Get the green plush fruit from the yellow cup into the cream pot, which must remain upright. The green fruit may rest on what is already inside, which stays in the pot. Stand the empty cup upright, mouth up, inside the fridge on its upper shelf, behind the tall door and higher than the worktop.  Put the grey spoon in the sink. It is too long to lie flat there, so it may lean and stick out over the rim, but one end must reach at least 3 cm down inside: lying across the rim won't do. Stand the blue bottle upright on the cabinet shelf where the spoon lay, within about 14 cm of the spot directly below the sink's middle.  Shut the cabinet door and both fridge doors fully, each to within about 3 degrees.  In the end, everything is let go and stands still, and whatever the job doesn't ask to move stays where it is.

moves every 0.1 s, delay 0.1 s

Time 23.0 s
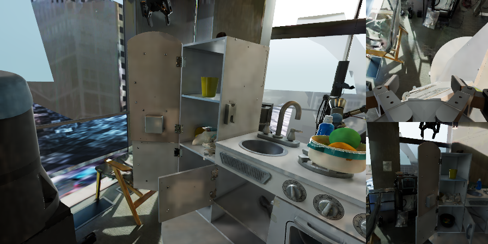C514 R475442478519590540591500458084

R500503501
R500502502
R500502502
R500502501
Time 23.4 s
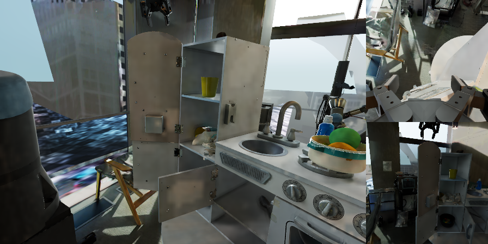C514 R474442478518590540591500458084

hold
hold
hold
hold
R500506499500500500460
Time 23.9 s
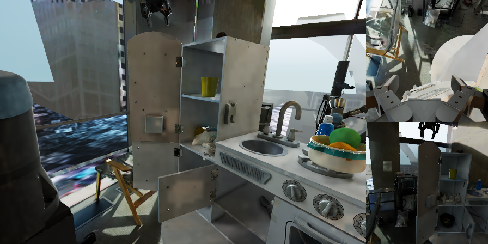C514 R474442478518590539591500458084

R500512498500500500460
R499516497500500500460
R499514497500500500474
R499513495501500500460
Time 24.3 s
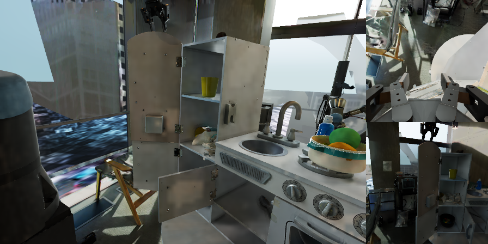C514 R474447478518590539591500458048

R499512492501500500460
R499512490501500499463
R499511491500500499478
R499507488500501499490
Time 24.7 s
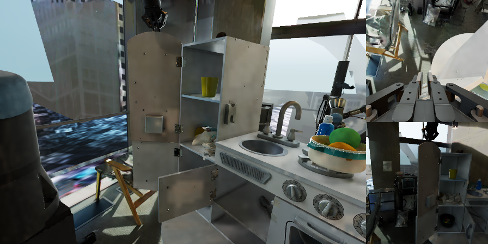C514 R474452476518590540591500458006

R499502485
R499499482
R499498482501501500500
R499498487
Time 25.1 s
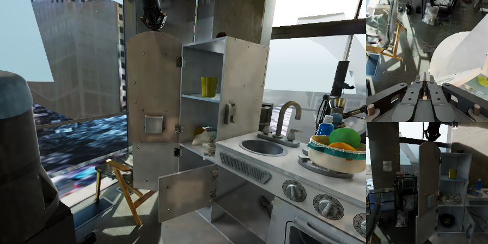C514 R473454471519590539590500457001

R500498487501502500500
R501499487501503500499
R501499482501504500499
R500498482501504499499
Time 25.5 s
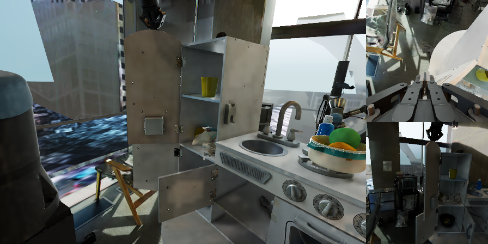C514 R473454467520590540589500455001

R500498487
R502498488500502499499
R503498487500502500499
R504498482501503500499
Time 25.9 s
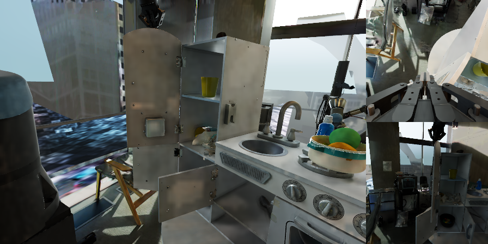C514 R473454462522589539588500452001

R503499482501504500499
R502499487501503500499
R503499488500503499499
R506499487501503499499
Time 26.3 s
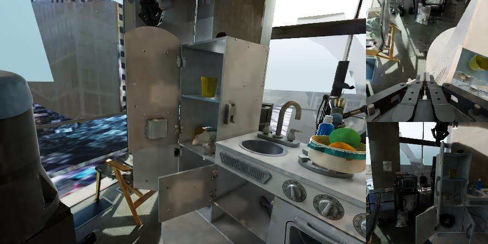C514 R474454457523589539586500449001

R507499483501504499499
R508498483501504500499
R504498489
R506499489
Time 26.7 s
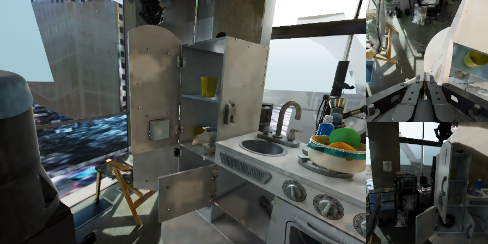C514 R477453452525589539584500445001

R507500488501502500499
R510499484501504499499
R510498485501504499499
R507498490
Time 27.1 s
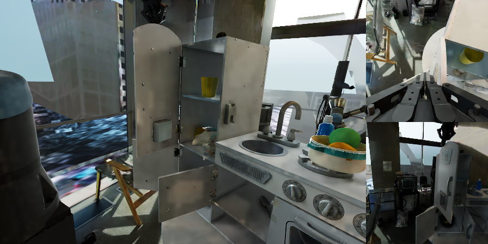C514 R479454448527588538582500443001

R508499491500502500499
R509499490501503500499
R512499487501504499499
R512499487501504499499
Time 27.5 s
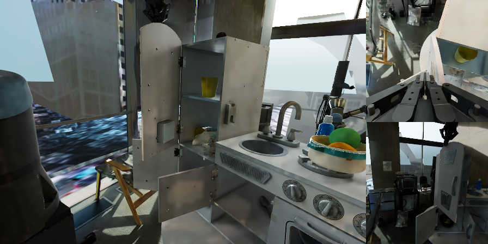C514 R483453445528588538580500440001

R508499491
R509499491501503500499
R510499491501503499499
R514499489502504499499
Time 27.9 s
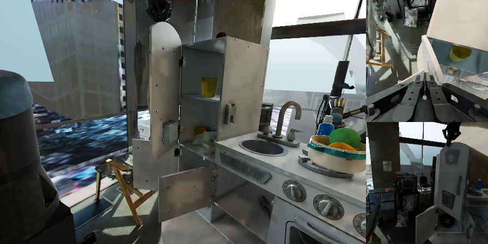C514 R486453442530588537578500437001

R514499489502504498499
R509499492501503499499
R508499492502503498499
R510499491502503498499
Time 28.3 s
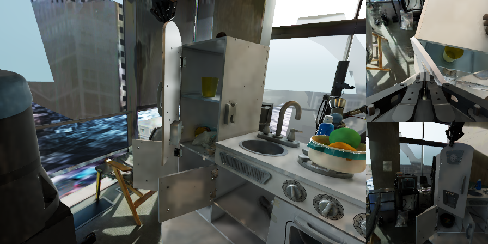C514 R490453439533587538575500434001

R514499488503504497499
R514499488503504497499
R509499492502502498499
R509499492502502498499
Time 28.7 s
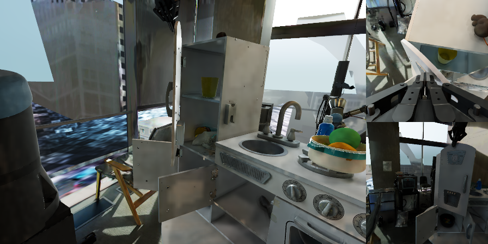C514 R494453435537584539572500431001

R511499492503502498499
R515499490504504497499
R515498491504504496499
R509498494502502497499
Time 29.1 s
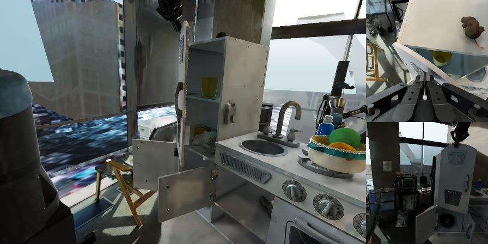C514 R499453433541582541570500429001

R510499494502502498499
R512499494502502498499
R516499493503504497499
R516499493503503496499
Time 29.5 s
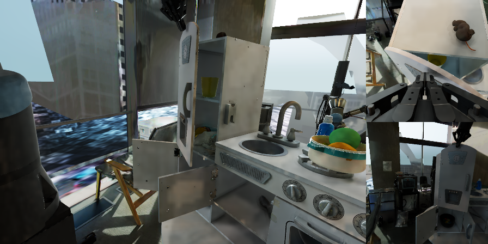C514 R503453431544579542568500427001

R510499495502502498499
R511499496502502498499
R512499497502503498499
R517499496503503496499
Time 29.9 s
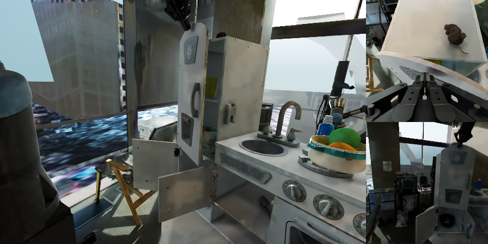C514 R507453430548577542566500425001

R517500496502503497499
R511500497501502498499
R512501498501503498499
R513500498502503497499
